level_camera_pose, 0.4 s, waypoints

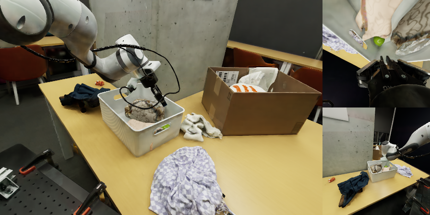R 42 436 752, 55 83 -6, -14 17 98, 18. Camera 616, 4 52 85, 100 -7 0
R510609438555583494486517598018

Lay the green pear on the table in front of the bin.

R512614437556583493486517597000
